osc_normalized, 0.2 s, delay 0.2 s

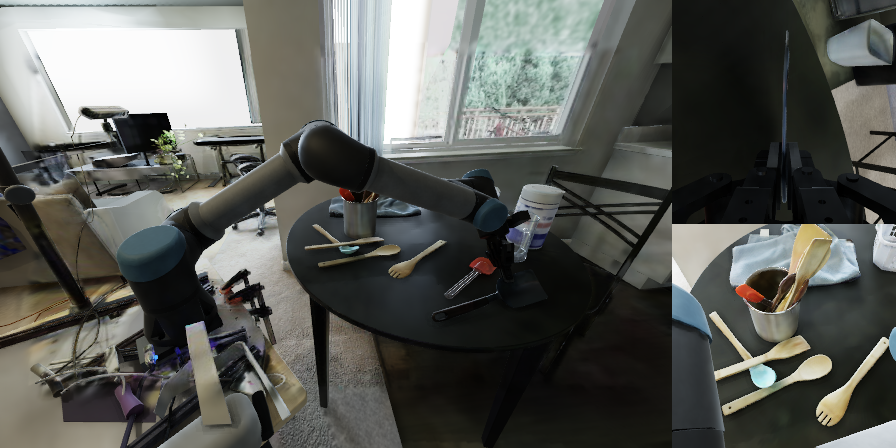R 675 -485 67, -40 -58 -71, -62 -40 68, 3. Camera 3 -568 496, 59 67 -46, 74 -67 -3

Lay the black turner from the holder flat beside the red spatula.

[0.000, 0.000, 0.002, 0.000, 0.000, 0.000, 0.20]
